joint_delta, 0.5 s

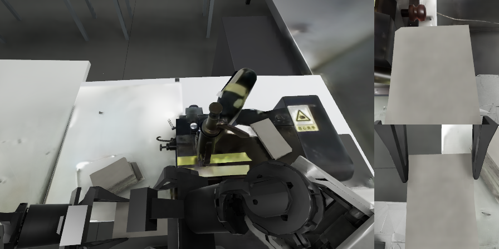R joints -10 -39 44 124 1 -43 56, 327 37 245, -6 71 -70, 100 5 -4, 88. L joints -18 45 -15 -122 3 16 58, 323 111 207, 5 -80 -59, -100 -4 -4, 62. Camera 320 -10 587, 48 -1 -88, -1 -100 1

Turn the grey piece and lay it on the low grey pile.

R498513517480511511494493 L500500502498501502499496
